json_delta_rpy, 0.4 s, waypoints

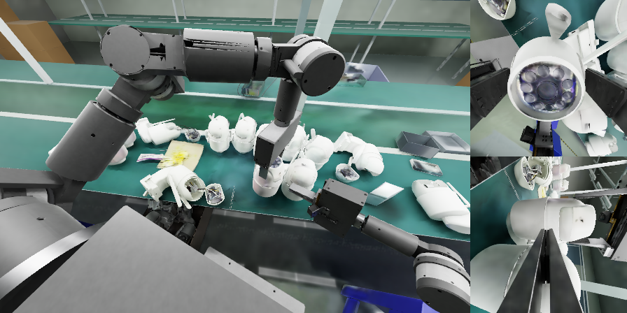R 458 -12 153, 25 95 -21, 6 20 98, 0. L 477 79 198, 0 -1 -100, 99 -17 0, 86. Base. Head 27 48. Camera 144 34 586, 60 31 -74, 46 -89 0

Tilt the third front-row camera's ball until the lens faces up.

{"right": {"position": {"x": -9.9, "y": -45.9, "z": 20.7}, "rotation": {"roll": -0.2, "pitch": -0.6, "yaw": -0.1}, "grip": 0.70}, "left": {"position": {"x": -8.5, "y": 41.8, "z": 87.7}, "rotation": {"roll": -0.5, "pitch": 0.2, "yaw": 2.7}, "grip": 0.52}, "head": {"pan": -0.1, "tilt": 0.0}}
